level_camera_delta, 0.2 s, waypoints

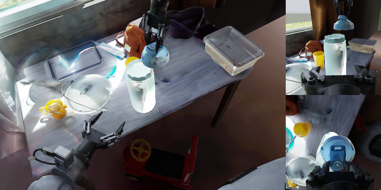R -7 514 539, -18 97 -19, 73 0 -68, 39. L -150 627 335, 43 27 86, 90 0 -44, 89. Camera 857, -6 83 56, 100 8 0

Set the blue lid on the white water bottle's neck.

R464502488500487501461 L501500500500500500501
